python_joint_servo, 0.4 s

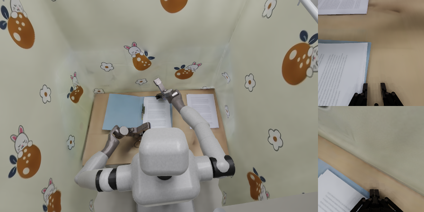R joints 61 2 -65 -26 49 30 6, 689 -33 13, 59 32 -74, 47 -88 0, 0. L joints -14 40 42 -96 -8 10 -53, 347 23 13, 5 -81 -58, -100 -2 -6, 25. Camera -147 18 1212, 52 -3 -85, -11 -99 -3
right.servo_j([1.059, 0.029, -1.133, -0.446, 0.848, 0.523, 0.108])
right.gripper.move(0.000)
left.servo_j([-0.252, 0.689, 0.732, -1.669, -0.141, 0.171, -0.924])
left.gripper.move(0.025)

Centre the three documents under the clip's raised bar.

right.servo_j([1.060, 0.028, -1.136, -0.443, 0.846, 0.522, 0.110])
left.servo_j([-0.266, 0.685, 0.734, -1.650, -0.141, 0.175, -0.939])
left.gripper.move(0.033)
